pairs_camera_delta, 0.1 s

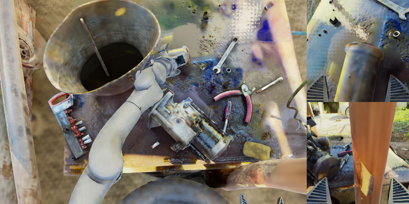R 365 329 924, 9 -76 64, 99 10 -3, 119. L 85 -193 1202, 27 -32 91, 40 89 20, 118. Camera 1132, -2 -33 -94

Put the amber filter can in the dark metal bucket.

R: grip=+1 | L: position x=+2 y=-1 z=+6 rotation rx=+0.0 ry=+0.1 rz=+0.5 grip=+2
